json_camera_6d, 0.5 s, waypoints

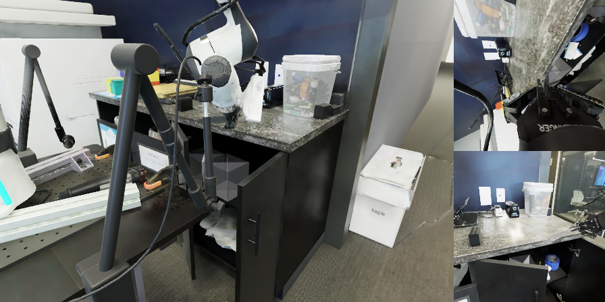R 28 -121 929, 16 17 97, -11 98 -16, 5. Camera 695, 0 -92 -38
{"arm": {"position": [0.028, -0.121, 0.929], "rotation": [0.981, 0.087, -0.176, -0.115, 0.981, -0.156], "gripper": 0.005}}

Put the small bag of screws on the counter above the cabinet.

{"arm": {"position": [0.069, -0.175, 0.978], "rotation": [0.893, 0.298, -0.337, -0.353, 0.928, -0.117], "gripper": 0.000}}
